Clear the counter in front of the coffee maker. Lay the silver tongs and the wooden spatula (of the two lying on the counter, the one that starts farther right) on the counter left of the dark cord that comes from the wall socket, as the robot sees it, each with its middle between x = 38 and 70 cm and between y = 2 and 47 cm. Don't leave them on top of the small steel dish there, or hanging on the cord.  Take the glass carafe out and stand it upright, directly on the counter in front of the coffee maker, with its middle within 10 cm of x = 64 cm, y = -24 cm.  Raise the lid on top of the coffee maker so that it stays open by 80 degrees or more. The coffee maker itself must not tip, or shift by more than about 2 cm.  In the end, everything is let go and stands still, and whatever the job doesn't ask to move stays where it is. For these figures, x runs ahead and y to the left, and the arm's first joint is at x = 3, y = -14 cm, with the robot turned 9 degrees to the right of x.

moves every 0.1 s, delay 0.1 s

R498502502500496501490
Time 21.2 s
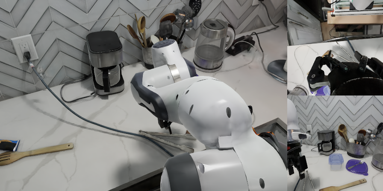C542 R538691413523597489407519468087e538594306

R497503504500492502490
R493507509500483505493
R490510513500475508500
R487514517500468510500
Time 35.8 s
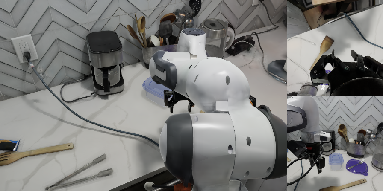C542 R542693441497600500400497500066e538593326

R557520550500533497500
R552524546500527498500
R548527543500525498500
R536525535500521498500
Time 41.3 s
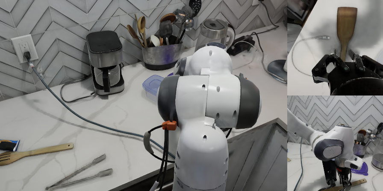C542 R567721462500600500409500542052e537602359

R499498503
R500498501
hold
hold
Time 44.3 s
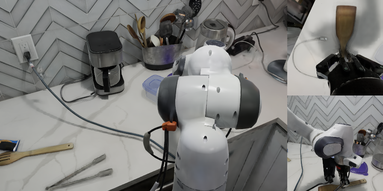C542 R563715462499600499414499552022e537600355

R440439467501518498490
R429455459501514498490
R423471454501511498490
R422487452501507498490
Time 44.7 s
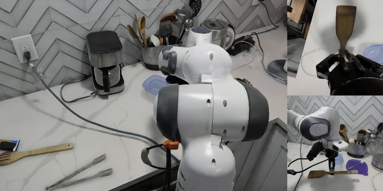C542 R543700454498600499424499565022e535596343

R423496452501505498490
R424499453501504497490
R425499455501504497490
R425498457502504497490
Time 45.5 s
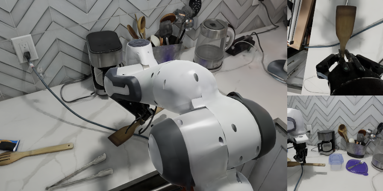C542 R493700429501600497431502572022e532593325

R421499462503504501490
R420499462503504501490
R420499463503504501490
R419499465502505502490
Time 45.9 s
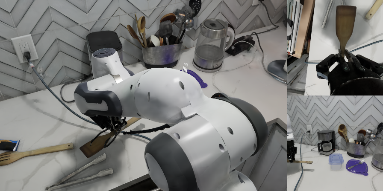C542 R470700416502600498434503575022e529593323

R416498468502505503490
R418501473502505503490
R420505477501505503490
R429517482501504503490
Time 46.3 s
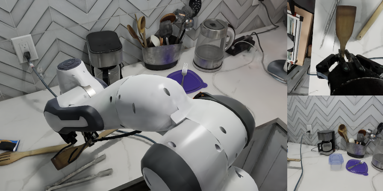C542 R448700403502600500438502578022e526593324

R438527487500502502490
R455537495
R468542502
R479539507
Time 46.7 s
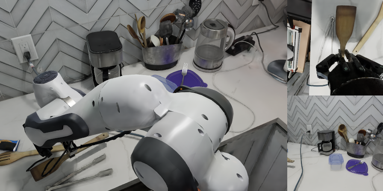C542 R435708397502600498440503580022e521594330

R484534509
R487526508503499502490
R489521507503499502490
R491513505504499502490
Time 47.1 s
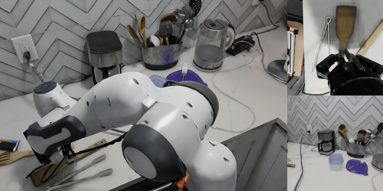C542 R433718398501600497440503580022e517596336

R492507504504499501490
R493503504504499501490
R493502503503498501490
R493501503503498502490
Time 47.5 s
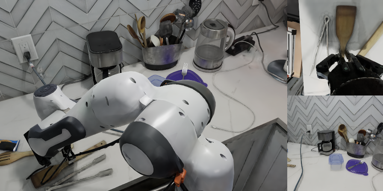C542 R433719398502600497440503580022e516596337

R493501504503498502490
R495502503503499501490
R497502502
R499502501
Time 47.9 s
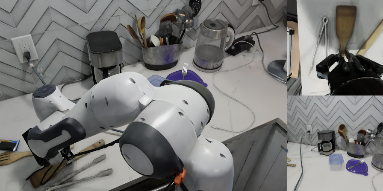C542 R431719399500600500439500579022e516597338

hold
hold
hold
hold
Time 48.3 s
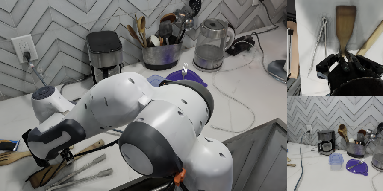C542 R431720399500600500439500579022e516597338

hold
hold
hold
R500499500500500500540
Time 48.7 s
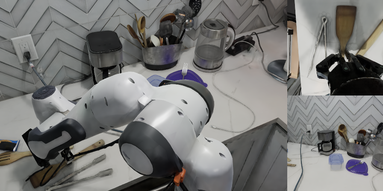C542 R431720399500600500439500580022e516597338

R501499500500500500540
R501499500500500500540
R501499500500500500533
R500489500500500500524
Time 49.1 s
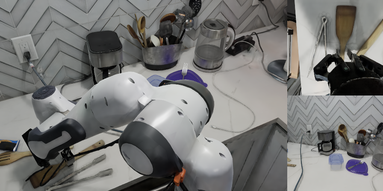C542 R431720399500600500440500580049e516597338

R500480499500499500515
R501459500500499500507
R502440500
R509432510499498499500
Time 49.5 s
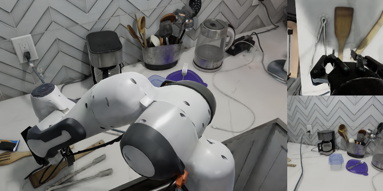C542 R431713401500600503440498580064e517596335

R514432520499496499500
R521448536506486495500
R526465548512476492500
R532482562516470488500
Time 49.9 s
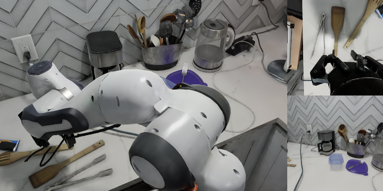C542 R435696410502599511432493573064e521594330

R536491571518468487500
R536494579518468488500
R536497583519467489500
R536499583519467489500
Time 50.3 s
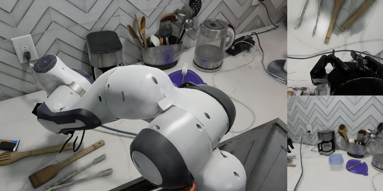C542 R445692433507594534413490547064e522594332

R536501582519467488500
R533501576518469488500
R531501571517471489500
R525501560514475491500
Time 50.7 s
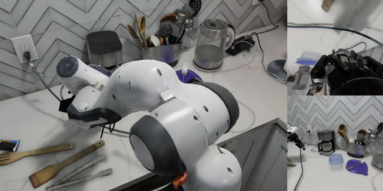C542 R456691457503584554402493517064e523595337

R521501552511478492500
R515501538508483493500
R510500530506487494500
R505499520504492496500
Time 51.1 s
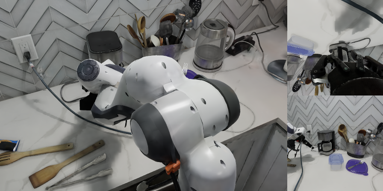C542 R461692469497578563400498499064e524596342

R501498515502495497500
R500498512501497498500
R501497511501498498500
R501498510
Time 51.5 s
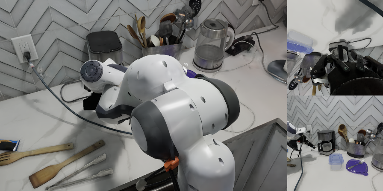C542 R462691470497577564400499496064e524596343

R501499510
R501500509
R501500506
R500500503
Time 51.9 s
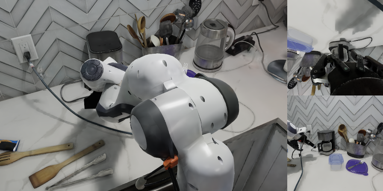C542 R462691472497577564400500495064e523597344

hold
hold
hold
hold
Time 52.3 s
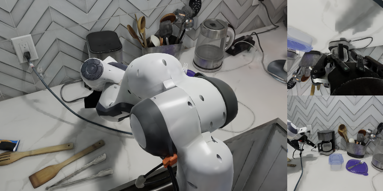C542 R462691473497577564400500494064e523597345

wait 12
R500502507500500500492
R500503515500500500492
R499505525500500500495
R497508535
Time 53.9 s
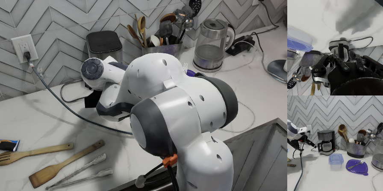C542 R462690474497576565400500495056e523597346

R495510539
R494512541
R493512540
R492511539
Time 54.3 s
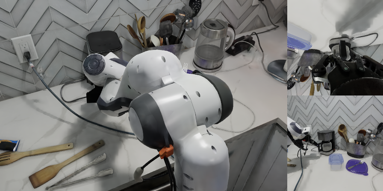C542 R463692482497576565400501495056e522600352

R493510534
R493509530
R494508522
R494507516
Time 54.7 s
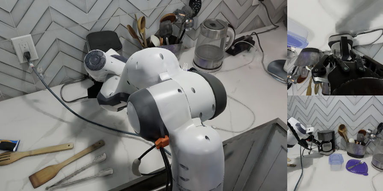C542 R462693489497576565400501494056e521602357

R495506511
R496506508
R496506506
R497506506
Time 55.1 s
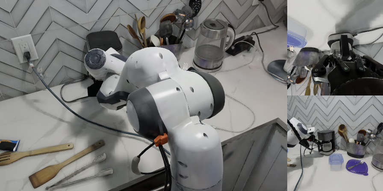C542 R461693491497576565400500494056e521603359

R497506505
R497505504
R498503502
hold
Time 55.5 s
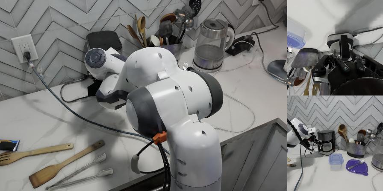C542 R461695492496577564400500494056e520604360

hold
R500498499
R501498498
R501499499
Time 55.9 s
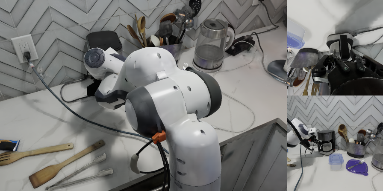C542 R460695492497577564400500494056e520605361

R502499498
R502499498
R501499498
R501499498
R501499498
R501499498
R501499498
R501499498
R501499498
R501500498
R501500498
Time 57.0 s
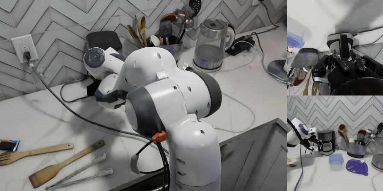C542 R460694492497576564400500494056e520604361

R501501498
R501501498
R501501498
hold
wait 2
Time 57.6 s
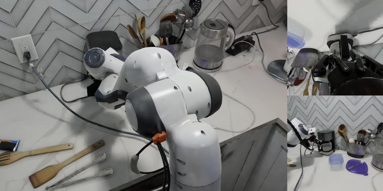C542 R461694492497577564400501494056e520604360

hold
hold
R500500501500500501460
R500500501500500501460
R500500501500500501460
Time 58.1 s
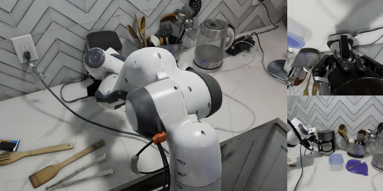C542 R461694492497577564400501494043e520604360

R499500501500500501460
R499500501500500501466
R499500501500500500474
R499500501500500500474
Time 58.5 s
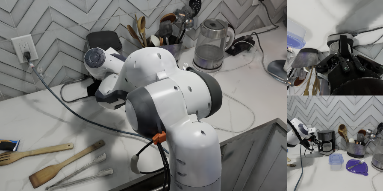C542 R461694492497577564400500495026e520604360

R499500501500500500474
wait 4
R499496501
R499491501
R500488499
R501486497500499500490
R506486484501496499490
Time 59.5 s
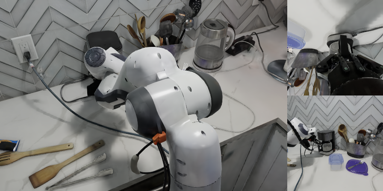C542 R461694492496577563400499495026e520604359

R512487471501494499490
R518489455501492499490
R522489445501491500490
R526490440502490501490
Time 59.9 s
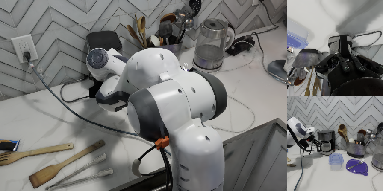C542 R464693484494578563401501490026e522600353

R528489438502489501490
R532490443502488501490
R535489448502488501490
R539489456503488501490
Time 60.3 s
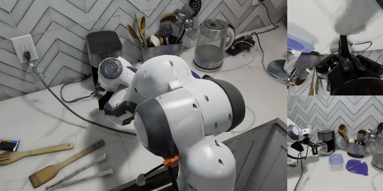C542 R471693469487579560402500479026e527595340

R541488461504488501490
R536495465504489501490
R530502468504490501490
R517512475504492501490
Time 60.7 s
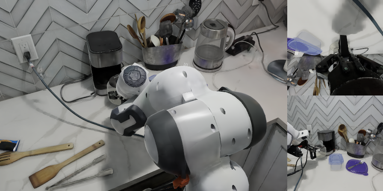C542 R484695459482579559404500470026e531593331

R507519482504495501490
R500520490503496501490
R497518497504497501490
R497514503504498501490
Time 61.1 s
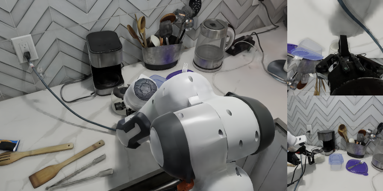C542 R487702453480579558405500468026e532593330

R497512507504498501490
R497506508504498501490
R497501508503499501490
R497500506503499501490
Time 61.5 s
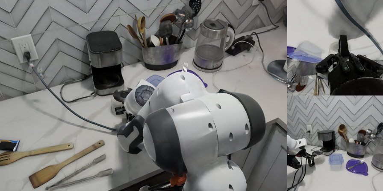C542 R487705453479578559406500467026e530593332

R497499505
R497499505
R497499505
R497499504
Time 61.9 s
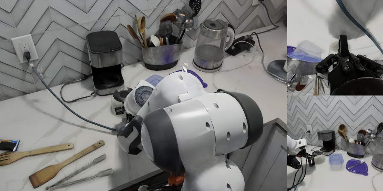C542 R487706453479577560406500467026e529594333

R498499504
R498498503
R499498502
R499498501
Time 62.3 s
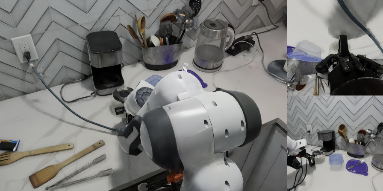C542 R486706454478576561406500467026e529594334

R499498501
R499498501
R499498501
R500498502
R500498502
R500498502
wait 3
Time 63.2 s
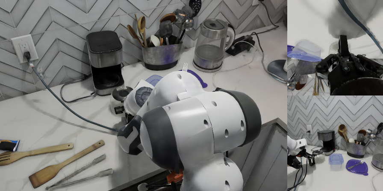C542 R486705454478576561406500466026e529594334

hold
hold
R501501500499500500516
R501500500499500500516
R500500499499500500516
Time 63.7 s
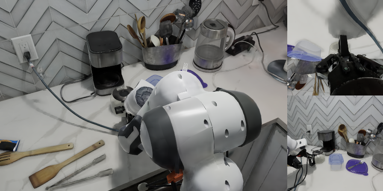C542 R487705455478576561406501466033e529594334

R497502497499500500509
R497495494
R498487493
R500466493
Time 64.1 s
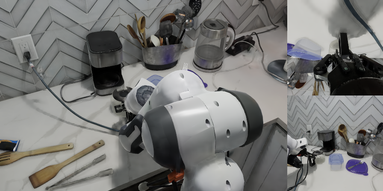C542 R486703455477576561406500465042e531593333

R502448492
R495437504499502500500
R488434514
R478446530498502500500
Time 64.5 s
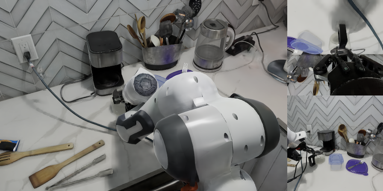C542 R484688458478575562406501467042e535593327

R470460544498503500500
R465474553497503499500
R463483559497503499500
R464491556497503500500
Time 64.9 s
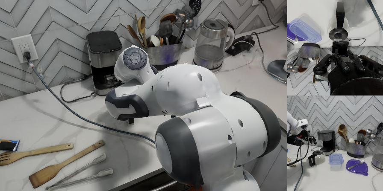C542 R477673470480575563405501469042e533593330

R466495551497503500500
R473499538497502500500
R479500528497502500500
R486502516497501501500
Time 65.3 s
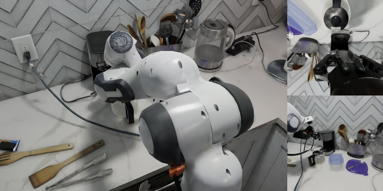C542 R469671482482575564404502471042e527595340

R491503508497501501500
R494504502497501501500
R496504499497500501500
R496505498497500501500
